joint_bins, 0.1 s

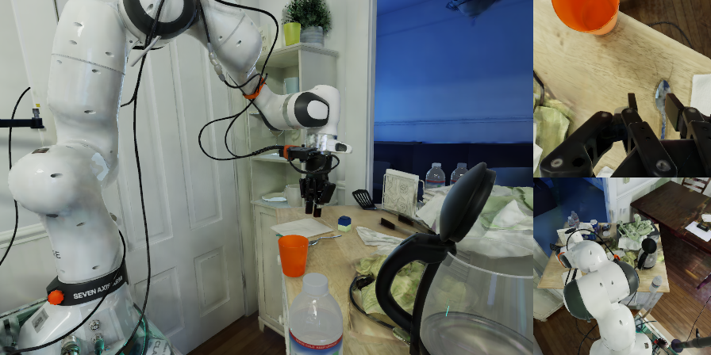R joints -35 15 19 -115 -9 119 9, 517 -167 120, -21 0 -98, 32 95 -7, 36. Camera -124 -618 384, 70 69 -20, 70 -72 -4

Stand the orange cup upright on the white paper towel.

127 117 128 114 129 136 127 103
